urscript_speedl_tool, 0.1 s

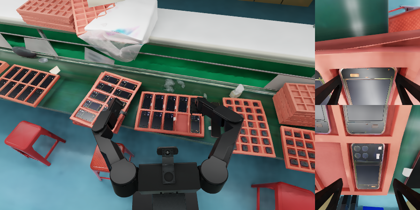R 297 1208 687, -1 100 -9, 99 0 -12, 81. L -358 1231 705, -7 100 4, -39 1 -92, 80. Camera 1312, -1 84 54, 100 2 0

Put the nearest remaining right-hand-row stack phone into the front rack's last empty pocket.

speedl(in_tool([0.000, 0.000, 0.000, 0.00, 0.00, 0.00]), a=5) # right
rq_move(48) # right
speedl(in_tool([0.000, 0.000, 0.000, 0.01, -0.05, -0.03]), a=5) # left
rq_move(152) # left
